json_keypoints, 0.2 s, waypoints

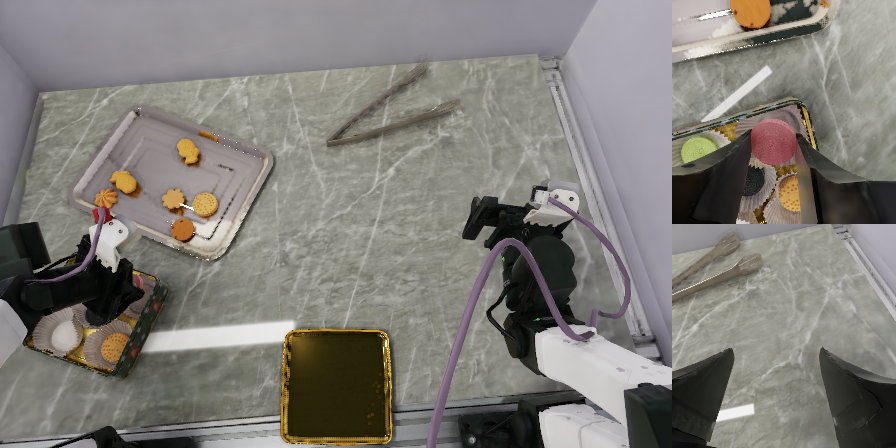R 344 -317 118, 97 -16 -18, -18 -98 -8, 83. L 277 311 67, 46 -42 -78, -65 -76 3, 43. Camera 47 -30 790, 39 -1 -92, -7 -100 -2
{"right": {"points": [227.5, -296.9, 140.0, 353.1, -266.3, 122.0, 334.5, -366.9, 113.8]}, "left": {"points": [222.3, 362.2, 160.2, 257.1, 287.5, 67.6, 297.7, 335.3, 65.5]}}

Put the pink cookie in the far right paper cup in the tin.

{"right": {"points": [227.6, -296.9, 140.2, 353.2, -266.3, 122.4, 334.7, -366.8, 114.1]}, "left": {"points": [222.9, 363.3, 144.6, 264.3, 303.4, 48.7, 277.0, 318.7, 46.8]}}
